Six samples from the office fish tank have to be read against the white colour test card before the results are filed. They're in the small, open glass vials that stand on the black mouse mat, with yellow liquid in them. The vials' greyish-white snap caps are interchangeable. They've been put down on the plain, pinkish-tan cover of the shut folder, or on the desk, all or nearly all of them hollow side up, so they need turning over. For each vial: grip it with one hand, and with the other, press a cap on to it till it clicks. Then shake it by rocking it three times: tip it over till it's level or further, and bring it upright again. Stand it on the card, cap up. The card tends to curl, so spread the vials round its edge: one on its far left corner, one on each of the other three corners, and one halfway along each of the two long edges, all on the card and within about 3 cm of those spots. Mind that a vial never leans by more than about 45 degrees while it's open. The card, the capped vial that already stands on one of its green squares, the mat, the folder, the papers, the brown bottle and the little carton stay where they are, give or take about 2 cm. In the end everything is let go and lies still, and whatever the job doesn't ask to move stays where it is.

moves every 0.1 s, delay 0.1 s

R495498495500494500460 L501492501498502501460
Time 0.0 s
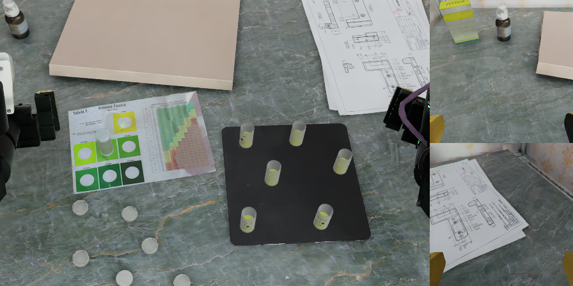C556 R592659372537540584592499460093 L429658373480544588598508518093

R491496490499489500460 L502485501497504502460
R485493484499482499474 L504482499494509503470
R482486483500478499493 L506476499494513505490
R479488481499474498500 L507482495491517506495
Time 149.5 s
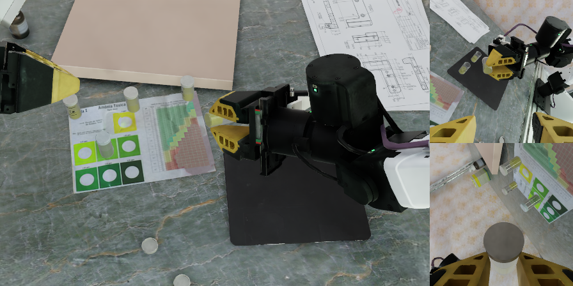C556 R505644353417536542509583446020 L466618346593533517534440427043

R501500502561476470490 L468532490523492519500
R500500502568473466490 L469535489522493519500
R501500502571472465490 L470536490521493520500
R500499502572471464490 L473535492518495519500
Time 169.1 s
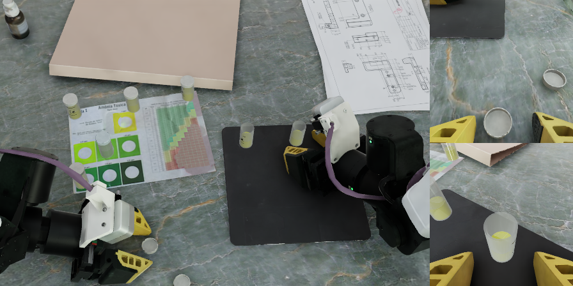C556 R539674365448545573581500558047 L485674321589546505506499400043

R495501506
R495501506
R496501505
R498499505
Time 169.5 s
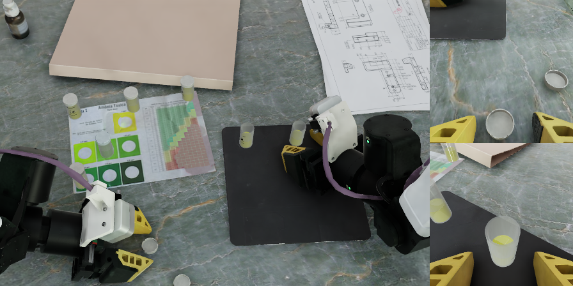C556 R539674365448545573581499558047 L485674321589545506506499400043

R499500503
hold
hold
hold
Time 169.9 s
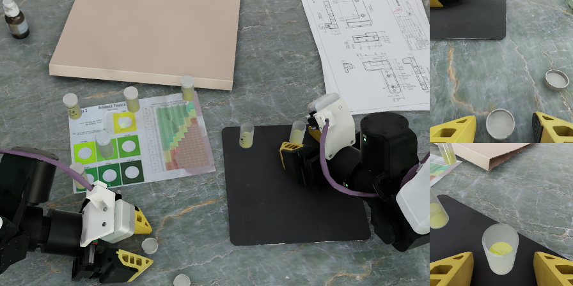C556 R538674367449544574582499558047 L485674321589545506507499400043

hold
hold
R500500500500500500476 L500500500500500500460
R500500500500500500476 L500500500500500500460
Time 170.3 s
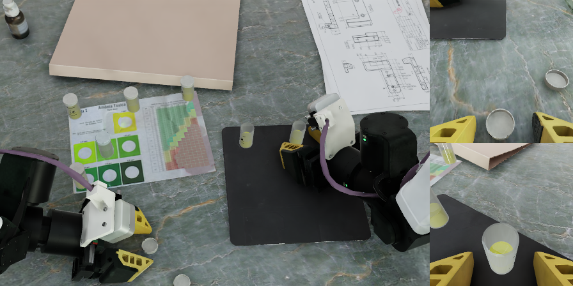C556 R538674366449544574582499557041 L485674321589545506507499400032

R500499500500500500487 L500500500500500500480
L500500500500500500480
L500500500500500500480
hold
R500500500500500500478
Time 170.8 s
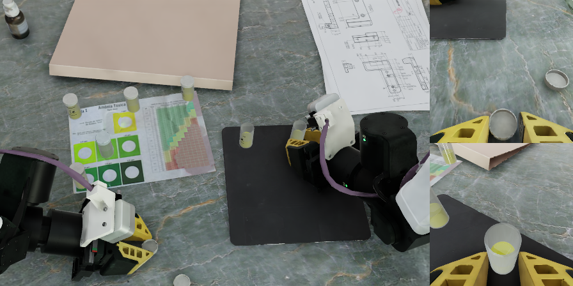C556 R538674366449544573582499557023 L485674321589545506507499400022

R500500500500500500478
R500500500500500500482
R500500500500500500482
R500500500500500500482
R500497500 L501490503
R500495500 L501479506
R500492500 L503464509498500500490
